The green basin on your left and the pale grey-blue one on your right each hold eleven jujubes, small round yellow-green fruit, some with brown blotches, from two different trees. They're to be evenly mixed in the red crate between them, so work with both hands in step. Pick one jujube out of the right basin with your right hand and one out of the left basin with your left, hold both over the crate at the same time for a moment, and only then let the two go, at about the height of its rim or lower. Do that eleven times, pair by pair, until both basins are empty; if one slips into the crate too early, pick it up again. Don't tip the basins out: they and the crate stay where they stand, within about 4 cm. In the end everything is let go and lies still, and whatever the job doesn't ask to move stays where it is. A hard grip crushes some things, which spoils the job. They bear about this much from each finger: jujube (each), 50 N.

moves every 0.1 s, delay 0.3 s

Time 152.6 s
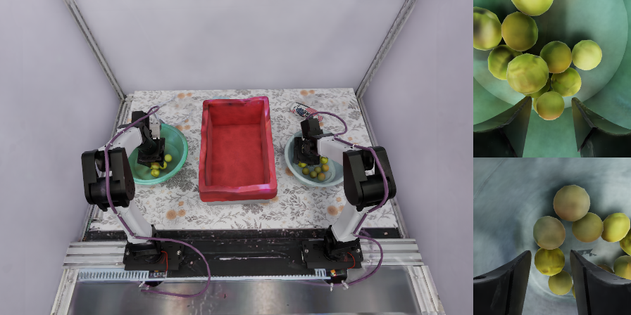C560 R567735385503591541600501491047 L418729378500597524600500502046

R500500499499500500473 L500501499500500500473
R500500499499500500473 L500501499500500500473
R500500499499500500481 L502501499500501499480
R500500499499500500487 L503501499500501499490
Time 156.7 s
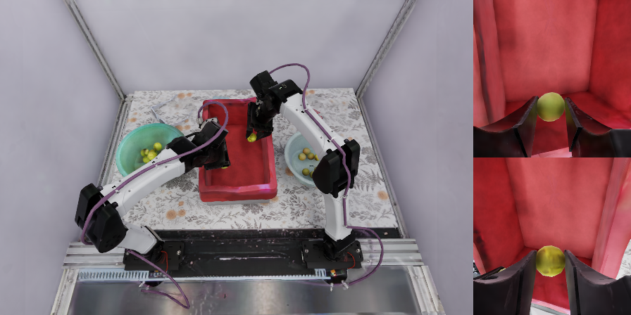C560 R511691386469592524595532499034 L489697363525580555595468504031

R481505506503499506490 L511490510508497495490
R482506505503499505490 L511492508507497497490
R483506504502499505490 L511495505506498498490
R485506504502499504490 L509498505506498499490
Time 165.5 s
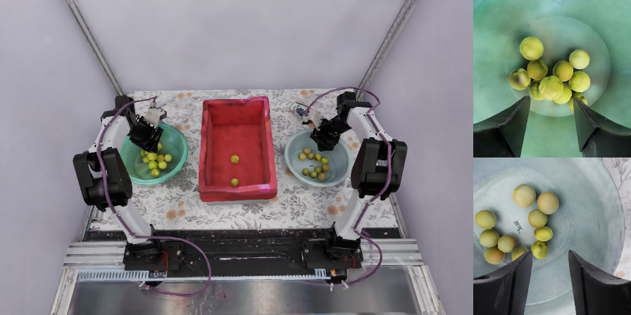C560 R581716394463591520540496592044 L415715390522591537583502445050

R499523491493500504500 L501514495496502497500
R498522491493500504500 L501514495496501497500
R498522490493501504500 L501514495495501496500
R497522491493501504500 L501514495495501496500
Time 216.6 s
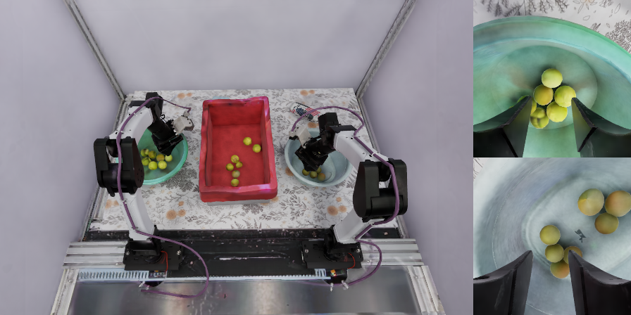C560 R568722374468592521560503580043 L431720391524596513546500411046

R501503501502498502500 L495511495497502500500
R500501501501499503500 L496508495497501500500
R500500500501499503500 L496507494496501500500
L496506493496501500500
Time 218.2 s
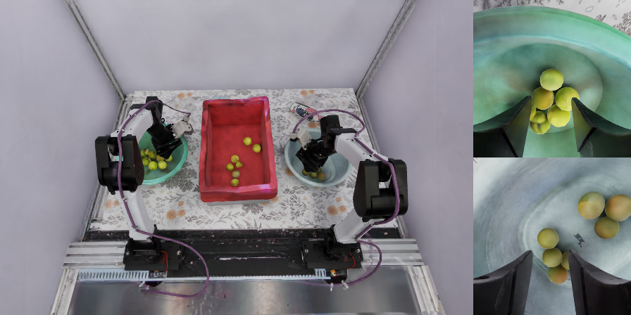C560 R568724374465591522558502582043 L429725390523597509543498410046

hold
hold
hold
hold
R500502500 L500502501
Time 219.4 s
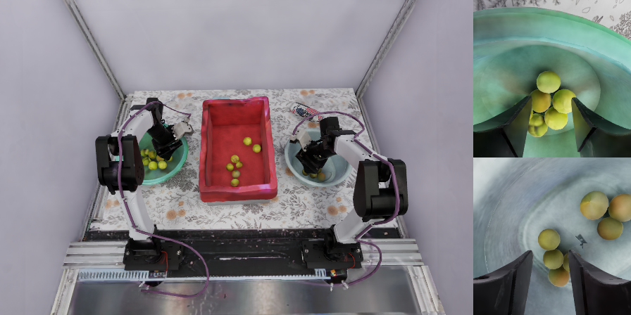C560 R568726374465591522558502582043 L429727389524597508544497410046

R497513501 L501511504501496501500
R497514500 L501513504501496501500
R497515501 L501513504501495501500
R497518500 L501512505501495501500
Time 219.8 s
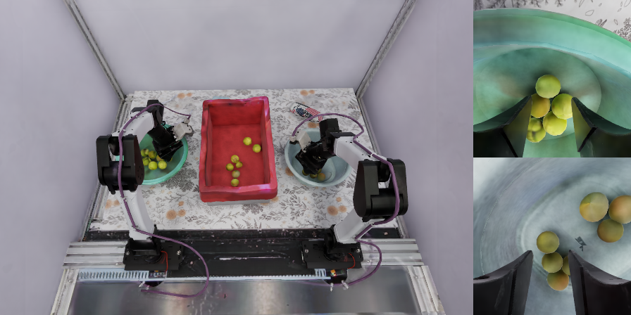C560 R568727374465590524558501582043 L429729389524597509546497411046

R497518500 L500512505501495501500
R497518499 L500512505502496501500
R497517499 L500512504501496501500
R497516500 L500512504501496501500
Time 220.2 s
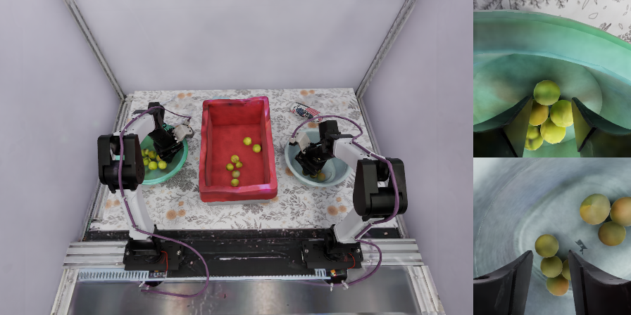C560 R568729374465590525558500582043 L429732388524597509548496412046

R497514500 L500508505502496501500
R497511500 L500506504502497501500
R497509499 L500504504501498501500
R497508498 L500502505
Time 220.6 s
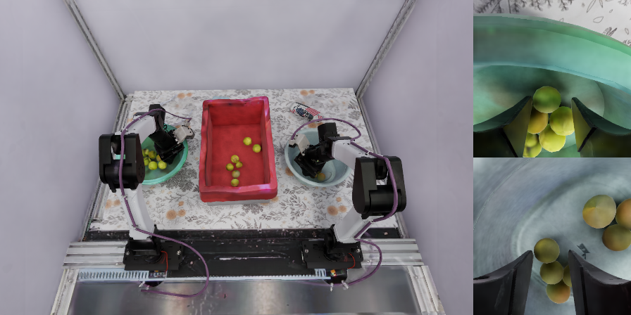C560 R568733374465590524558501582043 L429735389524597510550496413046

R497508498497500499500 L500501505
R497508497497500499500 L500501505502498501500
R497508497 L500500505
R498504499 L499500504
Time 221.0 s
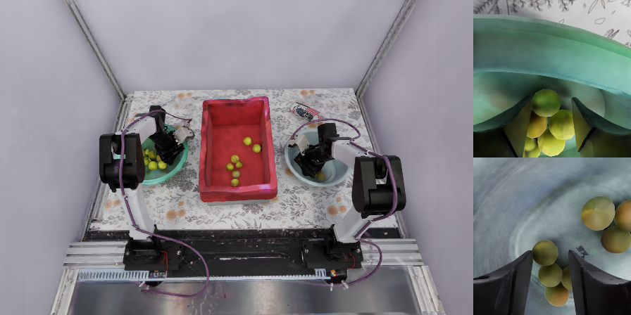C560 R568733375465590525558500582043 L429736388524597510550496414046

L499500502
hold
hold
L498500499
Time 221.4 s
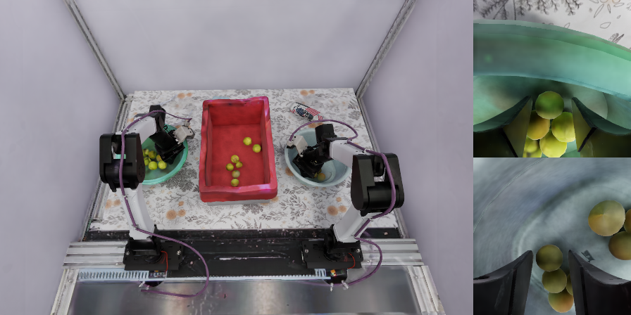C560 R567735374465591522557502582043 L430736390524596512552498415046

hold
hold
hold
hold
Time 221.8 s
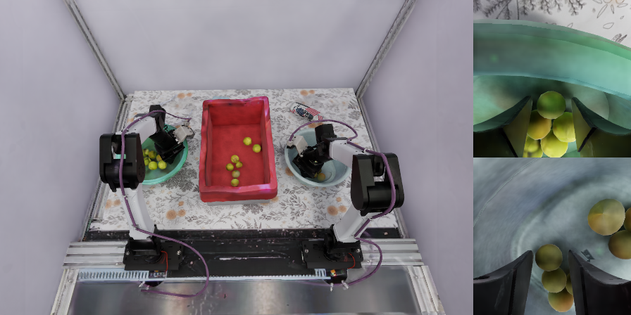C560 R567735374465591523558502582043 L429736390523596512552498415046

R500500501500500500473 L500500498499500500472
R500500500500500500473 L500500499499500500472
R500500501500500500481 L500500499499500500479
R500499501500500500489 L500500499500500500487
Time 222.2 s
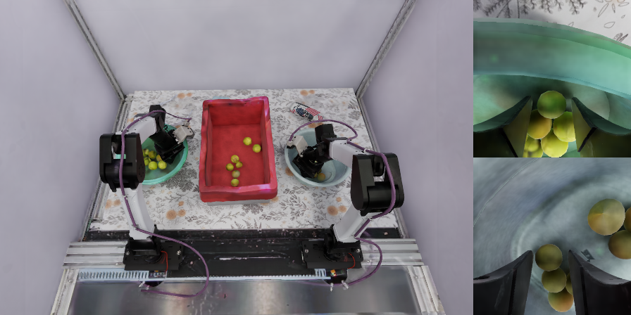C560 R567735374466591523558502582040 L429736390523597512552498415042

R500499501500500500489 L501500499500500500487
R500499501500500500489 L501500499499500500487
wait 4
R501487504 L499487503
R503474508 L498474504
R501452511501504502490 L501451507501496499490
R500437510500508504490 L504432510501491497490
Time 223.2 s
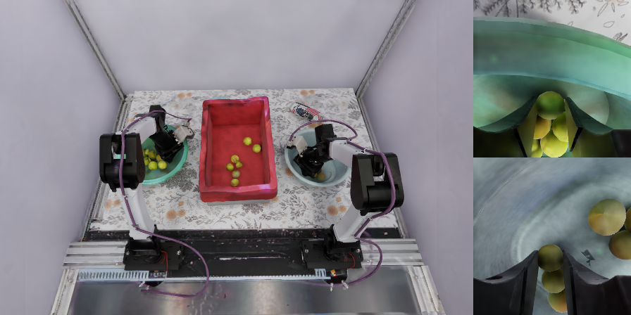C560 R567735374466591522558502582029 L429736390523597512553498415031

R491428500499515508490 L514421506501484494490
R483421493499520511490 L521416499499479492490
R472423482499524514490 L533418490497476489490
R463427476498525515490 L544419485497474487490
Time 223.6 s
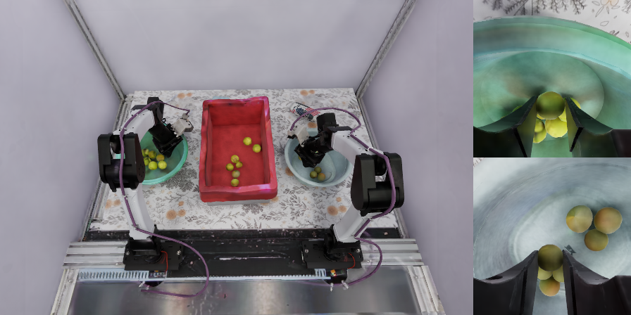C560 R567724380465590525560501580029 L429726393523597512556497417031

R469451478497518512490 L537440485498481489490
R468454478497519512490 L539442484498480489490
R468453480497522512490 L541440485498478488490
R462451480498524512490 L547438488498476487490
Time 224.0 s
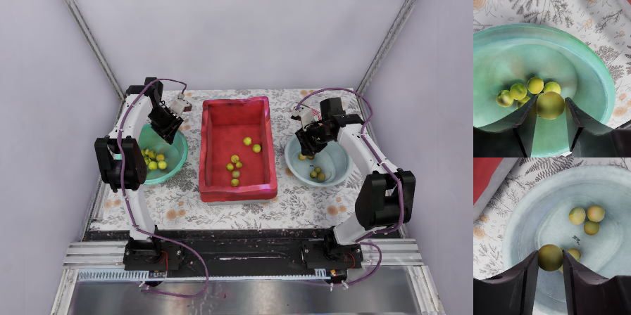C560 R561704380463587534573504568029 L434708394524596515570494429031

R457448482501524512490 L554441490499477486490
R460459485502523511490 L554456488497479487490
R463471488501523510490 L551469488496480488490
R464481492501522509490 L550480491495481489490
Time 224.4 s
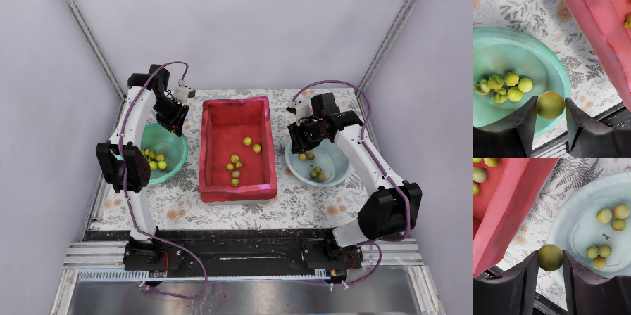C560 R548690373460583538583515554029 L447691392528594520583487446031

R463484496502522509490 L550486494496481489490
R461486500505522510490 L550491498497481489490
R460488504507522510490 L550496501498481490490
R461496506507523511490 L549503505499481491490
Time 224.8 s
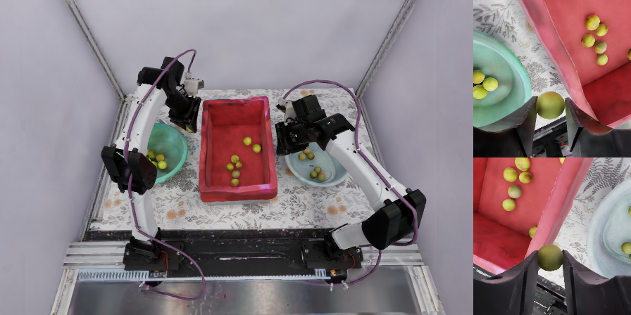C560 R536684368461582541588522541029 L460683389531592522589479460031

R462504507506523510490 L547511506499481491490
R466516508505523510490 L543519507498480492490
R468525508504522509490 L540521509499480492490
R480519510504518507490 L529509511503485493490
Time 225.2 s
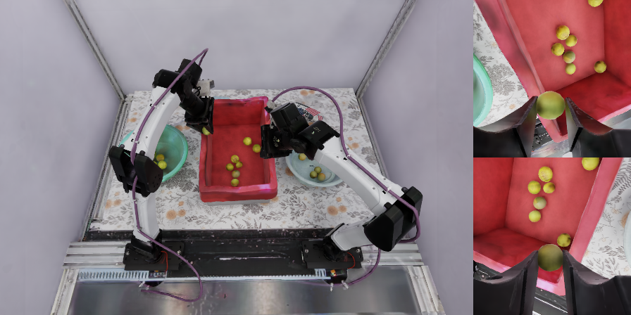C560 R521683363462579549592528527029 L476683386534591522593470478031

R482516511505517507490 L526507512504486494490
R484512512506515508490 L524506512505488494490
R484515509506514507490 L523508510505489495490
R488513508505510505490 L518504508505492495490
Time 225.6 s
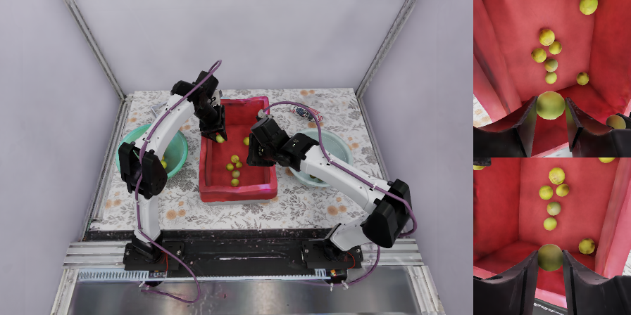C560 R512690361465578553594532514029 L486692385534592519594467494031

R490510509504508504490 L517500509506495496490
R492507509505506503490 L515498510506497496490
R493508508504505502490 L514499509506498497490
R494510505504504501490 L513502507505499498490
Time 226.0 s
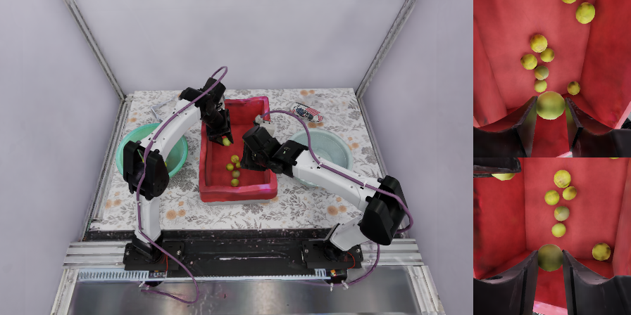C560 R506695362467575557593536505029 L491698385533592521593465505031

R495510505503503501490 L512504506504499499490
R496509505504503501490 L511505506504500499490
R496508505504503501490 L511506506504500499490
R496508505504503501490 L511508506503500499490
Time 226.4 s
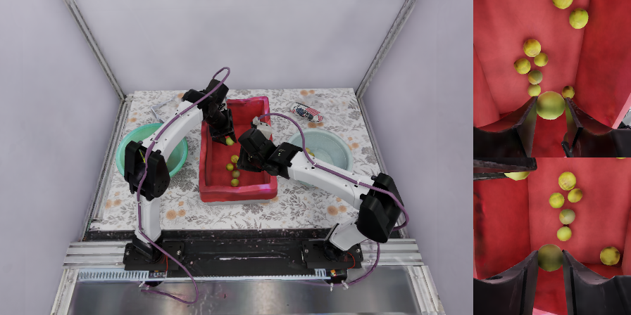C560 R504697362467574559592538503029 L494698386534591523593463506031

R498506505503503500490 L509506506503500499490
R500504506503503500490 L507504506503500499490
R502502506503503500490 L506502506504500499490
R502500506503503501490 L505501506504500499490
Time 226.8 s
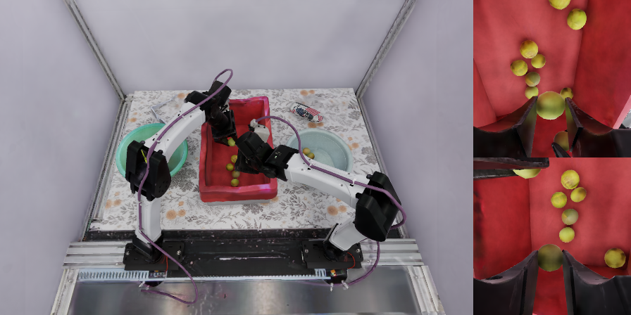C560 R501699362467574559592538503029 L496700386534591524593463506031

R502500506504503501490 L505501506504500499490
R502500506504502501490 L505499505504500499490
R502500505503502500490 L504499505503500499490
R502499503 L503498503
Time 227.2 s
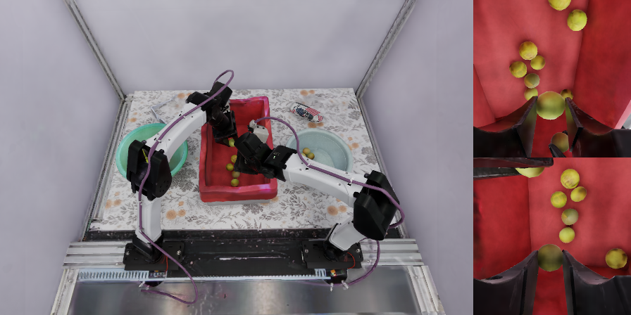C560 R501700362468574559592538503029 L496701386534591524593463506031

R501497502 L501498502
R501498501 L500498501
hold
hold
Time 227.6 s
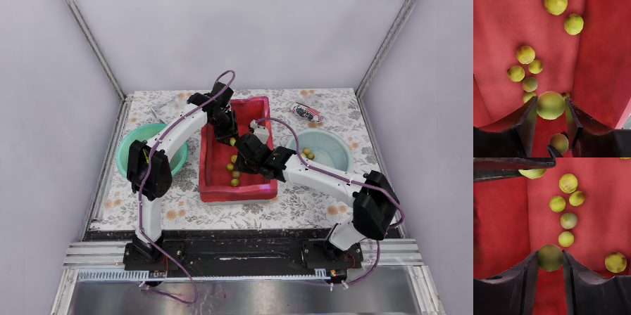C560 R501700363469573561592538502029 L497701387535590526593463505031

hold
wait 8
R501499499500500500526 L500499499500500500519
R500499499500500500526 L500499499500500500519
R500499499500500500522 L500499499500500500517
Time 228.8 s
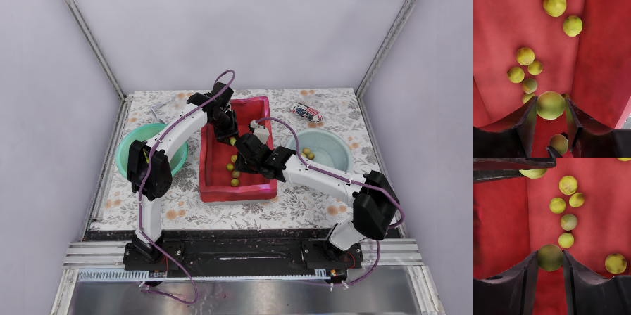C560 R501700363469572562592538502029 L498701388535590527593462505031

hold
hold
hold
hold
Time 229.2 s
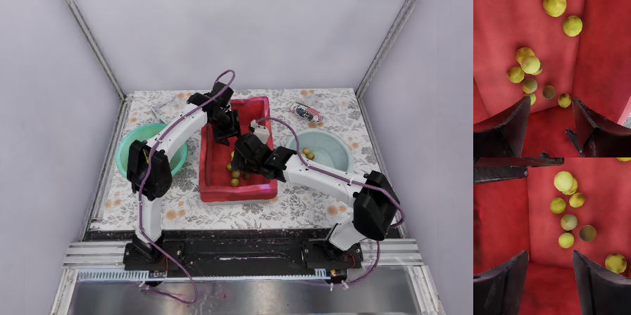C560 R502700363469572562592538502054 L498701388535590527593462505049

R506490501 L493488500
R512479501 L487476501
R524462504498501499500 L473457503500496502500
R531446506497502498500 L463439507502492503500
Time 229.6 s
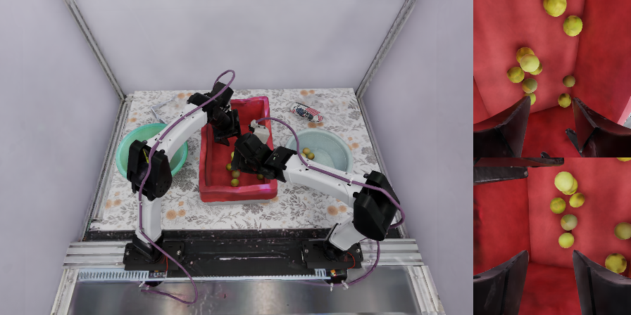C560 R502700363469572562592538502054 L498701387535590526593463505049

R537446509497502496500 L453443510502489505500
R541458505495502494500 L446460506500487507500
R532483498493499493500 L458483500497490507500
R533495497492499492500 L458493498496491508500
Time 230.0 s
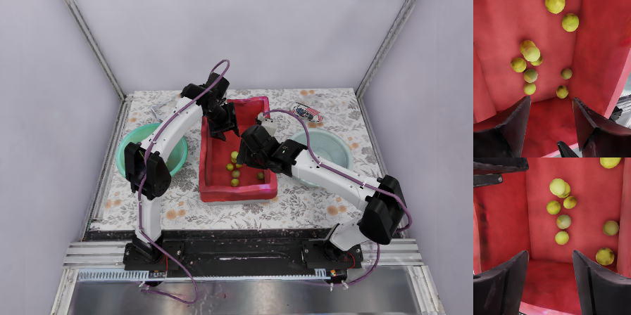C560 R507689365471572563592539499054 L493689388533590529592463509049

R534498499492499493500 L457491501498490506500
R538495502493500494500 L451488506501488506500
R541492505495500495500 L445488508502487506500
R540493504496500496500 L444490507503487506500
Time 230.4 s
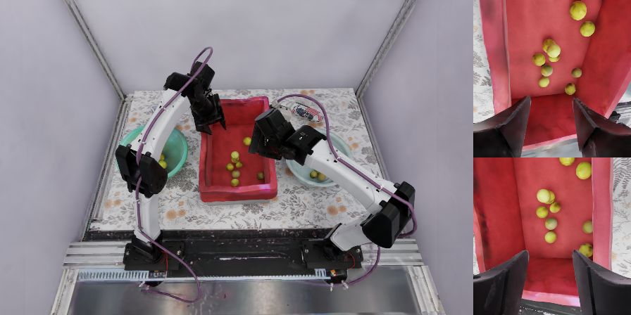C560 R518682367477576561594534494054 L481684389525593528593470519049

R540495504496499496500 L446495505502487507500
R539500504495499496500 L447504503500487507500
R539505505495499495500 L448510505500488508500
R537511504494498495500 L448515505500488508500
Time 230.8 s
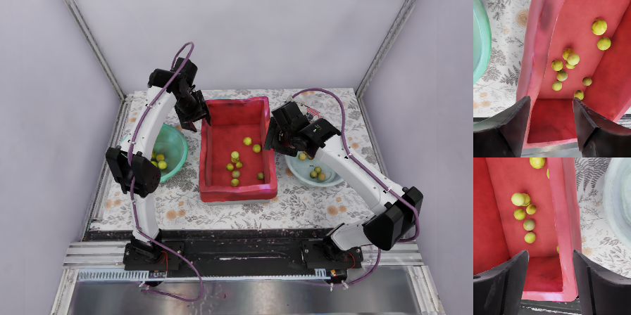C560 R531681369484580558595528488054 L467682391516594531592474531049

R536516504494498495500 L450516507502488508500
R535523503493498495500 L452517509504488507500
R533527503493498495500 L454518511505488507500
R530529504494498496500 L455520512505488507500
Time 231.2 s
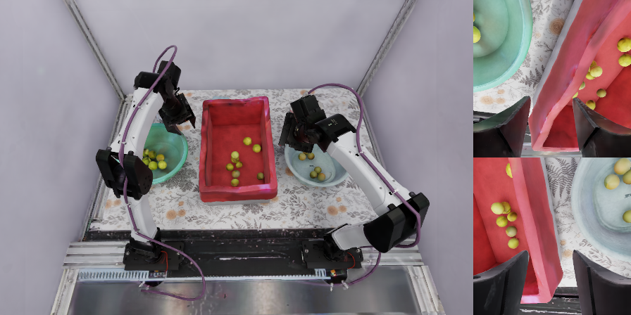C560 R544681372489582556596524483054 L453686390506596528588482543049

R527530507495499496500 L455521513505487508500
R525529510497499497500 L455523513505487508500
R525529513498499497500 L455522512505487508500
R525531514497500497500 L454522512506486508500
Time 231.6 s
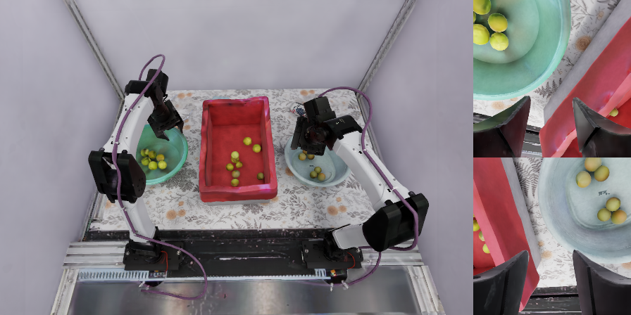C560 R555689372496586550596517479054 L440694389497596527584488553049

R526533515497500496500 L454521512506486508500
R526535515496500496500 L453521512506486508500
R526538515496500496500 L453521513505486509500
R527538514496500496500 L454523513505486509500
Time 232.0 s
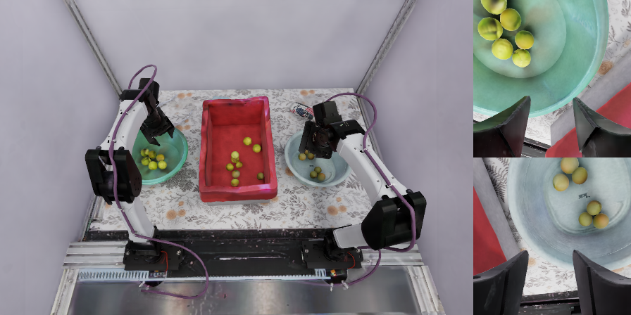C560 R564697373501588548596513476054 L429703390488596525578493562049

R527538513496500496500 L454526513504486509500
R518528511497499497500 L466522511503489507500
R516527509498499497500 L468524511501490506500
R514525508498499497500 L471526510500490506500
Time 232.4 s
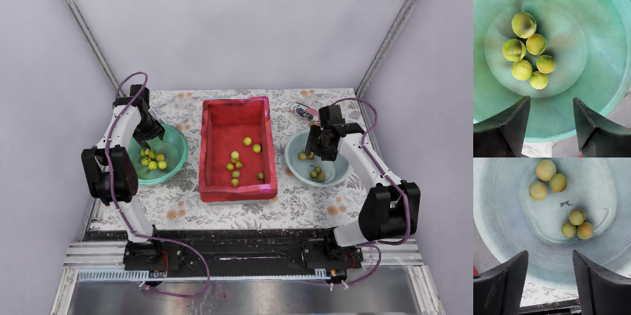C560 R572707376506590543596507472054 L417709391479594526570496571049

R516528506498500497500 L471529509499490506500
R514523506497501497500 L474525505499492505500
R512522505498500498500 L477522505499493504500
R509519504 L480520506500495504500
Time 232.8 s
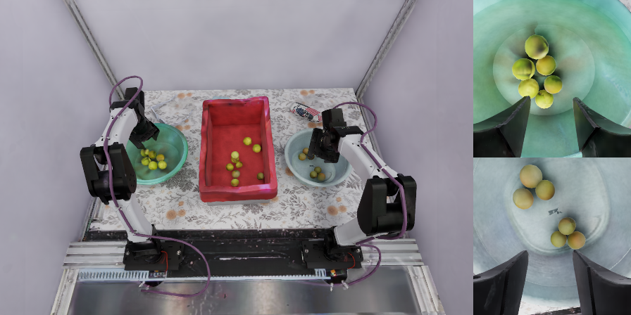C560 R576713377508590542596505472054 L411714393473593526565498576049

R509520503498500498500 L481520506500495504500
R508519502 L481521505499496503500
R507517503 L482520504498496503500
R508517502 L482519504499496503500
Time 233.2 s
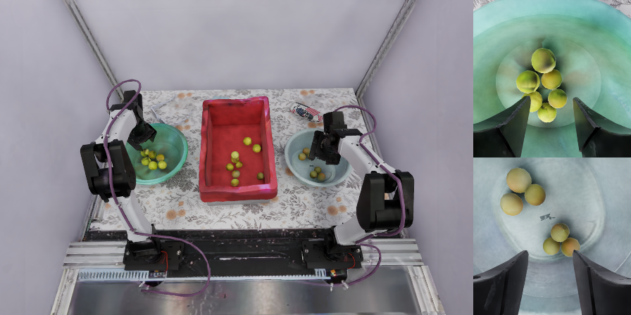C560 R579717377510591541596503471054 L407717394470592525561499579049

R508518501 L483518503499496503500
R508518501 L483517503499496503500
R506516501 L485515502498497503500
R505513502 L487514501498497503500
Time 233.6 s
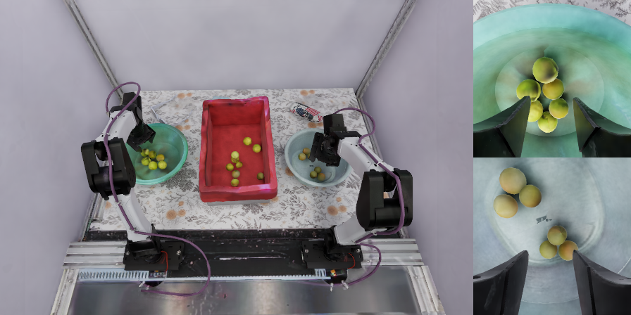C560 R580720377510591541596502471054 L404721395469592524560499580049

R504510502 L488513500498497503500
R504509502 L489510501499498503500
R504510501 L489510500499498502500
R504510501 L489510500498498502500
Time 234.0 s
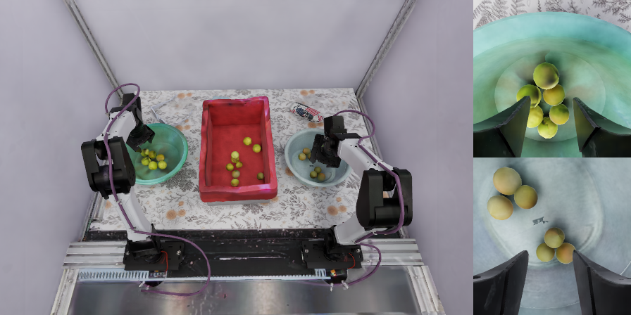C560 R581722377511591541596502471054 L403722396468592524559500581049

R504509501 L491510499498498502500
R502505500 L493508499
L497503500
hold
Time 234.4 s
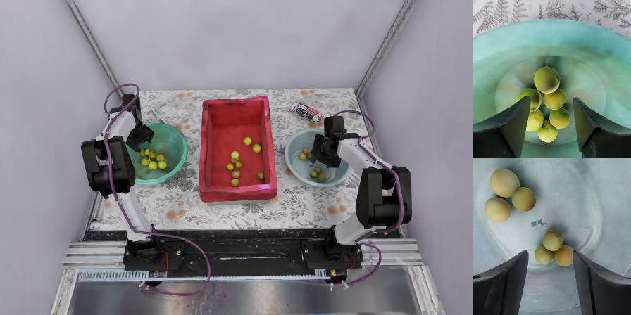C560 R582723377511591540596501471054 L402723396467591523558500582049

hold
hold
hold
R499503500 L500502499
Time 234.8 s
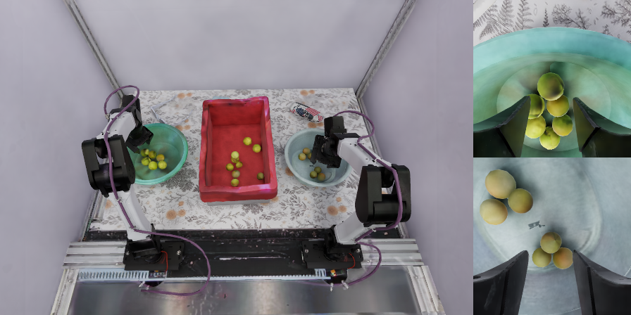C560 R582724377511591539596501471054 L400725396465591522557502582049

R499506500500498500500 L500505500500502500500
R499508500 L499507500500503500500
R499510501500497500500 L499508501500504500500
R499510502500496500500 L498508502500505499500
R499508502500496500500 L499507503500505499500
R498508502500497501500 L500509503500505499500
